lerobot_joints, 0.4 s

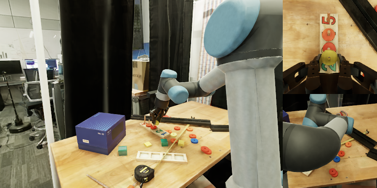R joints -210 -76 109 -139 -83 -24, 596 -152 72, 30 -2 -95, -9 -100 0, 33. Camera 52 474 444, 71 -66 -25, -69 -73 -3
{"j1.pos": -210.0, "j2.pos": -76.3, "j3.pos": 109.4, "j4.pos": -138.9, "j5.pos": -82.5, "j6.pos": -23.6, "grip.pos": 39}

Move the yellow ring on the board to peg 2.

{"j1.pos": -210.9, "j2.pos": -79.1, "j3.pos": 115.5, "j4.pos": -144.8, "j5.pos": -81.7, "j6.pos": -24.4, "grip.pos": 20}
